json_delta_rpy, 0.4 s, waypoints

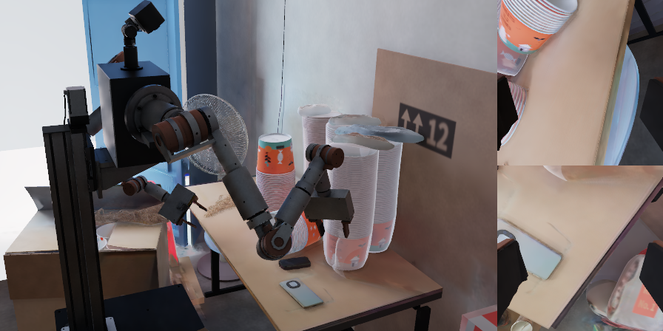R 465 -442 233, 31 2 -95, 62 -76 18, 72. L 200 140 71, 66 -64 -39, -67 -27 -69, 72. Camera -334 -1717 992, 35 87 -34, 93 -37 0

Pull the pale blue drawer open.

{"right": {"position": {"x": -2.0, "y": 2.0, "z": -1.0}, "rotation": {"roll": 0.0, "pitch": 0.1, "yaw": 0.0}}, "left": {"position": {"x": -13.6, "y": -27.7, "z": -70.8}, "rotation": {"roll": 12.4, "pitch": -20.9, "yaw": -18.7}}}
